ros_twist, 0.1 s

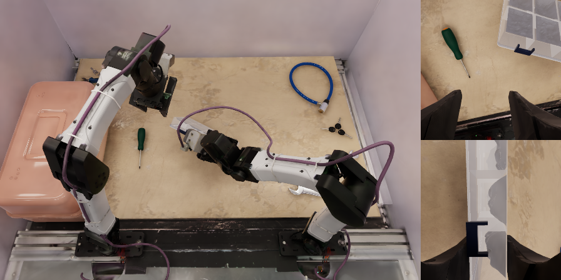R 292 -31 104, 71 27 -65, 69 -40 60, 35. L 346 165 235, 33 -9 -94, -27 -96 0, 56. Camera -164 8 965, 48 -1 -87, -1 -100 0

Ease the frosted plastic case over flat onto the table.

right_twist: {linear: {x: 0.052, y: -0.043, z: 0.028}, angular: {x: 0.31, y: 0.63, z: -0.11}}
right_gripper: {position: 0.000}
left_twist: {linear: {x: -0.012, y: -0.003, z: -0.014}, angular: {x: 0.05, y: 0.04, z: 0.01}}
left_gripper: {position: 0.056}
